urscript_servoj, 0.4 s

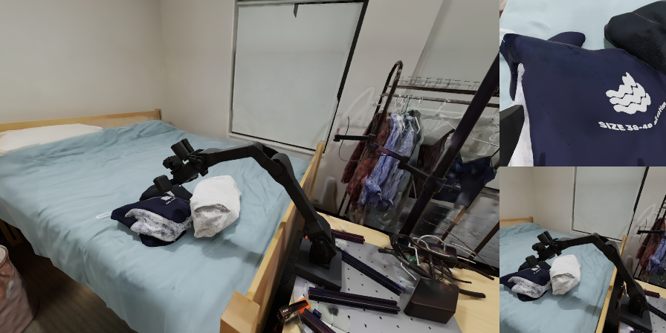R joints 5 131 109 -20 -1 8, 618 61 190, 74 8 -67, 2 -99 -11, 86. Camera 77 513 599, 35 -84 -41, -90 -43 9
servoj([0.0933, 2.2819, 1.9004, -0.3443, -0.0158, 0.1320])
rq_move(0)

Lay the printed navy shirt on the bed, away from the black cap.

servoj([0.1009, 2.4576, 1.9953, -0.2611, -0.0229, 0.1520])
